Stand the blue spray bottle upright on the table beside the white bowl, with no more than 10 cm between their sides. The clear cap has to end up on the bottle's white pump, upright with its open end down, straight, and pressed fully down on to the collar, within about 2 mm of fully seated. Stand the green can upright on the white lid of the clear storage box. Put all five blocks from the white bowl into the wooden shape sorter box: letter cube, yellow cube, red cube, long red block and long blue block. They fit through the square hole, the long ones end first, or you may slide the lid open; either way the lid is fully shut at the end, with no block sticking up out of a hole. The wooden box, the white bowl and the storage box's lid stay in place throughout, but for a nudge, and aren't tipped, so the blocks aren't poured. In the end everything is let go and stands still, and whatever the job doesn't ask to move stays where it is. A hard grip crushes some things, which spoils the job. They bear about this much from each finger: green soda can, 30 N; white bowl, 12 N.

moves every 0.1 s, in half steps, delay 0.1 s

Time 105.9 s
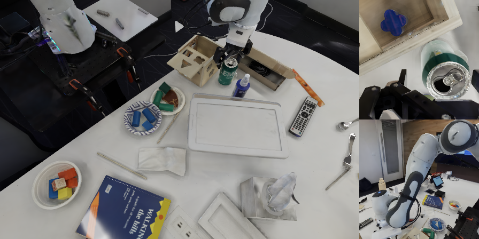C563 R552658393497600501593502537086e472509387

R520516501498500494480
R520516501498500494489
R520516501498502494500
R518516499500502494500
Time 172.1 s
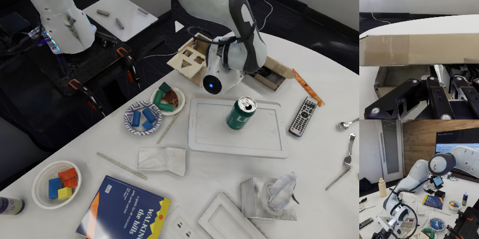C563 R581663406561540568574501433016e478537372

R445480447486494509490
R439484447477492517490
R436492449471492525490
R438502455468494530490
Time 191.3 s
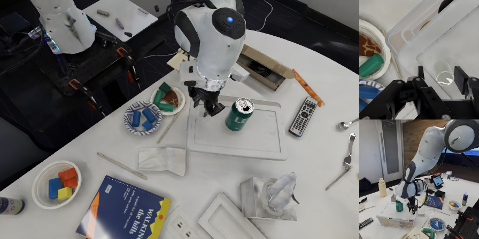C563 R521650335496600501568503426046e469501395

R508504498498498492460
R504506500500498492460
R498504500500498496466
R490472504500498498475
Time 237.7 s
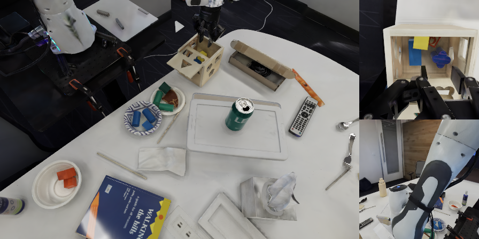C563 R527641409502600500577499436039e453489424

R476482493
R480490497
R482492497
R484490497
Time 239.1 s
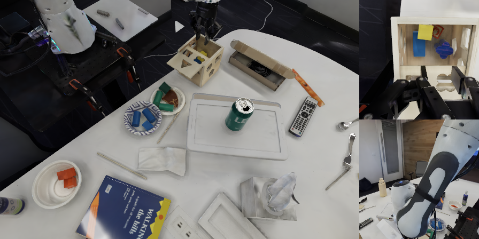C563 R524638407500600500577500436039e450485422

R455512400508510496510
R440512367512512493510
R430512344515514489508
R422512338517514487500
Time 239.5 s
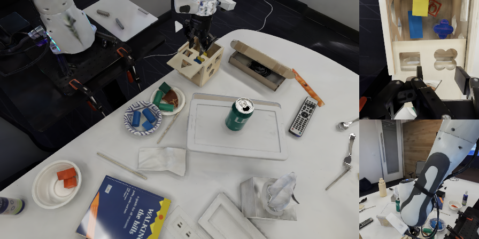C563 R518640396498600502573503432049e451485418

R416512340515514485500
R414512344515514485500
R409512347513514487500
R407512349511514487500
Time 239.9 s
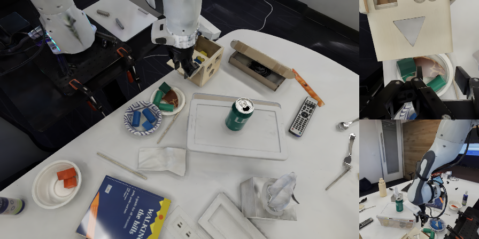C563 R502643368503599512566507425049e451483401

R403514355513514487500
R399516361515514489500
R393518363517514489500
R389522360515514489500e483520393
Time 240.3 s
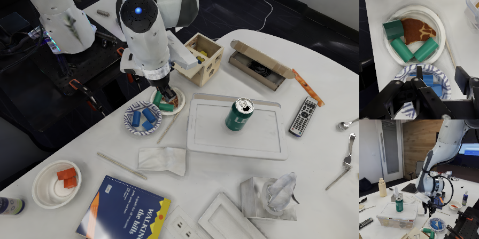C563 R486644346508598518559510420049e449483386

R385528358515516489500e485528391
R383532358513516489500
R377534358512516491500
R373538360512514493500
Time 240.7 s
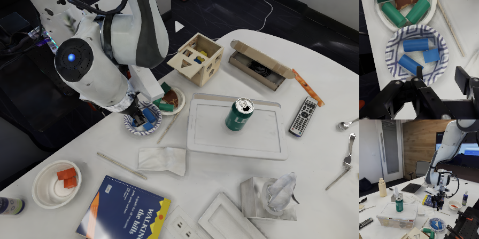C563 R467646327515596524551514415049e444485372

R367540363512512493500
R362542365512512495500
R356544371514512495500
R350544373514512495500
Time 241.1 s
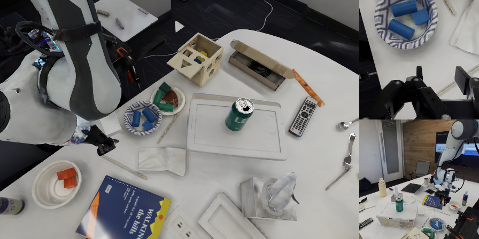C563 R449647311520594528544517412049e441489360

R346546376514510495500
R344548378512510495500
R349548387512510495500
R357550393512508495500
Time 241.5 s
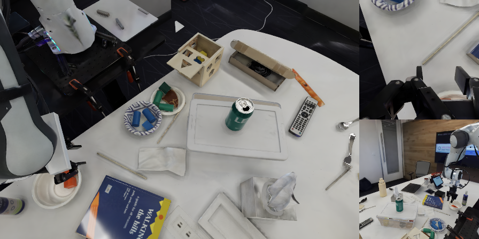C563 R423649292527590533535523409049e434499344

R386548416510504494500
R411544438508502496500
R450540462506498498500
R477534477502494498500
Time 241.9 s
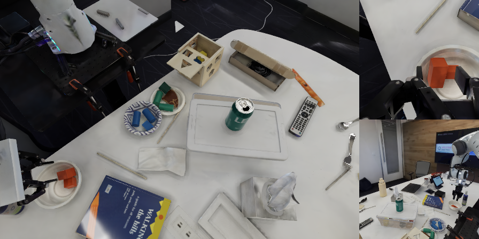C563 R406652282531588536529527408049e426508334

R495530484502494498500e491530480
R499526488500494498500
R498524490
R498524492
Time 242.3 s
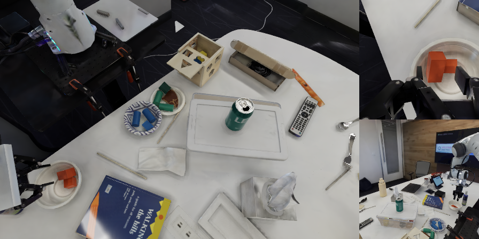C563 R404653280530588537530528409049e425511332

R498522494
R496516494
R496510496
R498502496
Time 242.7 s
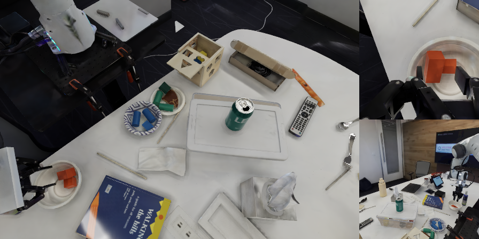C563 R404656280531587538531528409049e424513330

hold
R502496500
R504496502
R502496502
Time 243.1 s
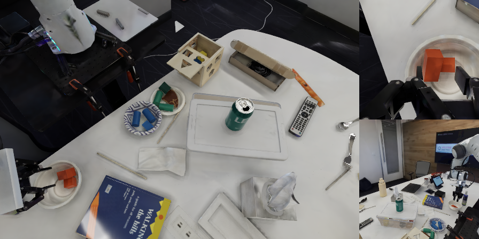C563 R404656279531587538532528409049e424514330

R502496502
R502496502
R502496502
R502496502
R502496502
R508512504
R514528505
R516540509
R513550513
R508554510
R506552508496504502500
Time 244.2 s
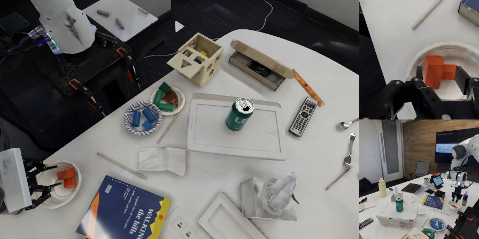C563 R407659281531587539533529410049e424515329

R504550506494504502500
R504546506494504502500
R504546506494504502500
R504544504494504502500
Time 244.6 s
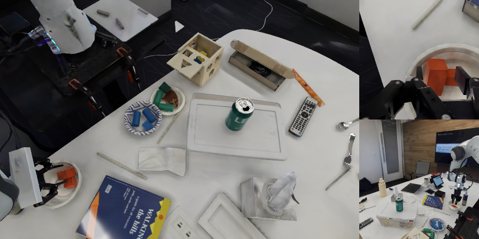C563 R408664283530587540533529410049e425517329

R502538506494504502500
R498530506494504502500
R496522504494504502500
R496518500494504502500
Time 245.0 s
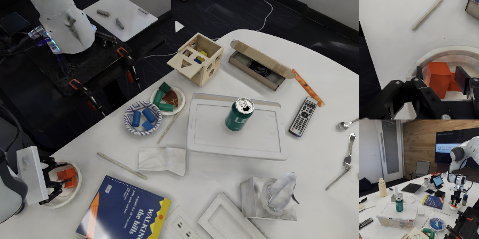C563 R409667284530587539533529410049e426519328

R496516498496504502460
R498516496496504502460
R498516496496504502460
R496516498496502502463
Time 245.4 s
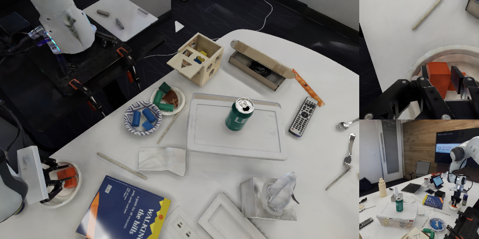C563 R409667285531587539533529410037e426519328

R490500498498502502471
R484486493498500502471
R481468489498500502471
R477452487
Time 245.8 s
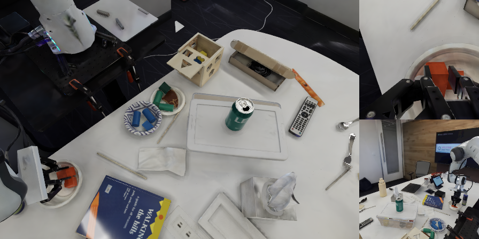C563 R408667284531587538531528409029e426518328

R483436483
R491426486
R498436496
R502452508
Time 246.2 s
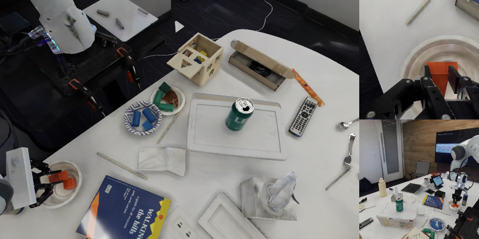C563 R406663280531589534530525408029e425516329

R501466516506498500490
R497476518508498500490
R497478518508498500490
R495478514508498500490
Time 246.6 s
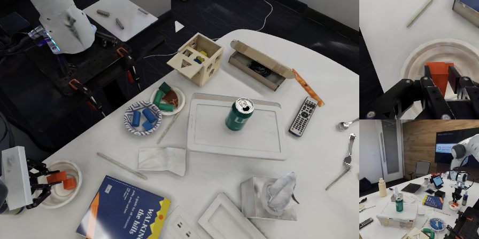C563 R406660280531589534531524408029e425514330

R498480510506500500490
R500484506
R502490504
R502496502
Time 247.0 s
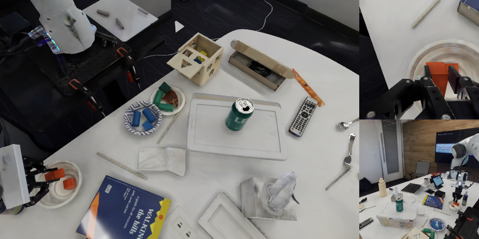C563 R406657281531588536532526409029e425513331

hold
hold
hold
hold
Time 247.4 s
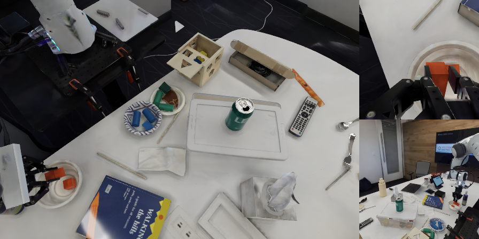C563 R406657281531588537531527409029e425511332

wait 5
R517480515
R534456532
R569442553496476498490
R599434571492452494490
R636440591489430489490
R655450604485418487490
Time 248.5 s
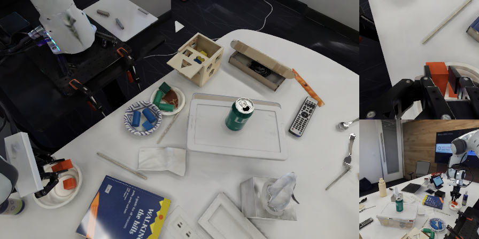C563 R413652287529587540539528412029e429507336

R666460618481412487490
R668464626481408485490
R664464632481408483490
R658462634481408481490
